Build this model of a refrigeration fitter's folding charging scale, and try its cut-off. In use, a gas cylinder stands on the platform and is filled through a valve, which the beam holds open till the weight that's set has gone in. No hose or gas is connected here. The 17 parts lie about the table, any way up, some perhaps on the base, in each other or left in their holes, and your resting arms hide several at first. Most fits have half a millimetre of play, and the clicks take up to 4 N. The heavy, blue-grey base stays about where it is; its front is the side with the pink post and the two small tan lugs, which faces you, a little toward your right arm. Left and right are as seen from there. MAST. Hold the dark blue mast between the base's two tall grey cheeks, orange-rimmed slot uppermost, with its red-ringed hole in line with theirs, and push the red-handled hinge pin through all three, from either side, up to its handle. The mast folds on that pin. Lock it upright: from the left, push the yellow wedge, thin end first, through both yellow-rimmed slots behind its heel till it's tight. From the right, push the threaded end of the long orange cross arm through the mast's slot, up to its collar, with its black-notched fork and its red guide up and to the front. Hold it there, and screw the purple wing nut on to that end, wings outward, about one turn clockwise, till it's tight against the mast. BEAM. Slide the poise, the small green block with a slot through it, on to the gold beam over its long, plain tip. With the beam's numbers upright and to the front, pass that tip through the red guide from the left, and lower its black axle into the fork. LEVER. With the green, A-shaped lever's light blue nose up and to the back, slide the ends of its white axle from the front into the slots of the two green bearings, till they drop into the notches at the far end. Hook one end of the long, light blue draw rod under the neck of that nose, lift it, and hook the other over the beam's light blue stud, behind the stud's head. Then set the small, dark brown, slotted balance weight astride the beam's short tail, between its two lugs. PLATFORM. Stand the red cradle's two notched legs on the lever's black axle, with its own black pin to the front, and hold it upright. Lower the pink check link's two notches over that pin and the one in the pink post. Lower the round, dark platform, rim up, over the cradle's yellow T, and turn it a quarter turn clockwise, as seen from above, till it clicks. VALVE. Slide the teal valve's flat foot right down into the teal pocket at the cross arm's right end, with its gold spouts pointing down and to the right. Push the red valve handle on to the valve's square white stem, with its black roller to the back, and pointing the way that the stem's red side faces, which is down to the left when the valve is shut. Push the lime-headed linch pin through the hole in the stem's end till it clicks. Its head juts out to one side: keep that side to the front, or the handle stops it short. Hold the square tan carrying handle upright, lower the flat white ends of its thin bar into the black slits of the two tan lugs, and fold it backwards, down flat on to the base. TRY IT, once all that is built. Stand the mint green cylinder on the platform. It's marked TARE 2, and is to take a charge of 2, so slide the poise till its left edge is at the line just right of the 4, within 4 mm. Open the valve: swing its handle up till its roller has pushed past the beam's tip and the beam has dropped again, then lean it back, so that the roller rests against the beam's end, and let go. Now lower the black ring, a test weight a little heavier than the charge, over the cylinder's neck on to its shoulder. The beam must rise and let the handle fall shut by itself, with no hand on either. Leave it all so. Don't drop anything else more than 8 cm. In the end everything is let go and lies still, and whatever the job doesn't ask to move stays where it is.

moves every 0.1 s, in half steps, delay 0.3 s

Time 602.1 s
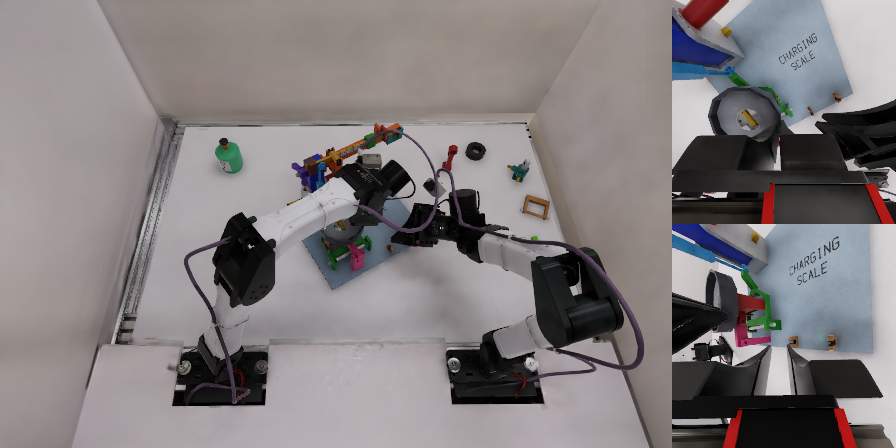C560 R539719365426552542566568532023 L519705371499587550600501501004

hold
hold
hold
hold
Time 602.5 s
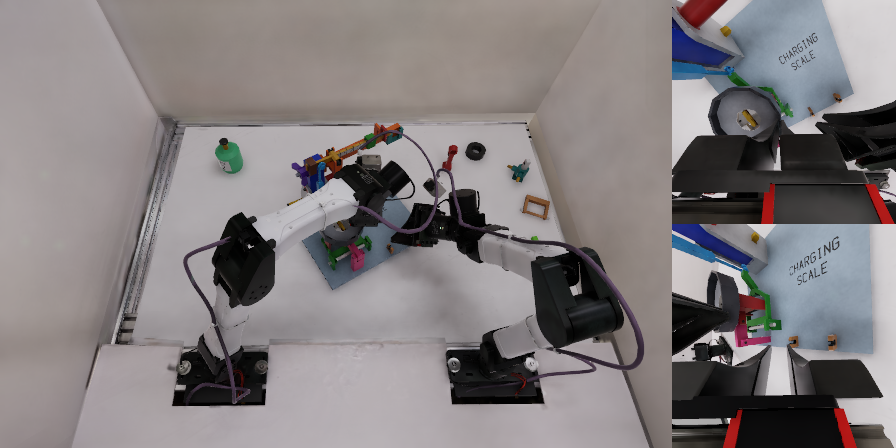C560 R539719365426552542566568532023 L519706371499587550600501501004

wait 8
L506498497499516499497
L512494492500532497497
L513494485500546497497
L515494481500552497497
L512494481499552499497
L510494482500550500497
L509494483500548500497
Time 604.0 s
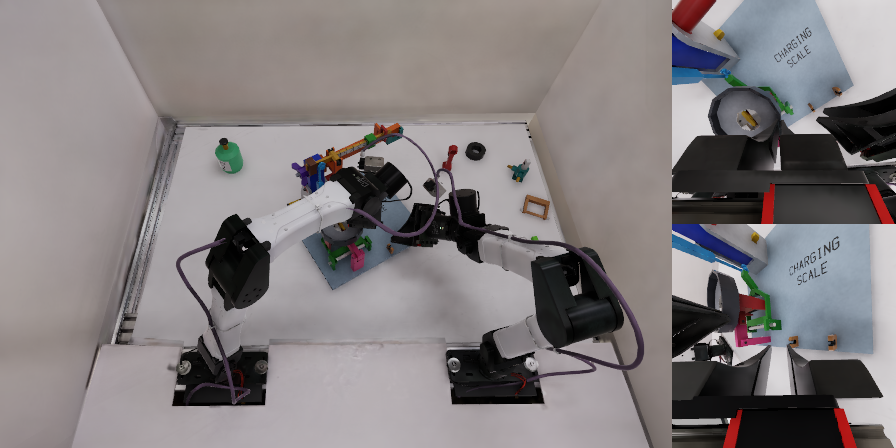C560 R539719365426552542566568532023 L519706369505587550599500490004

L508494485501546499497
L505492487500546497497
L503492486500544497497
L503492486500544497497
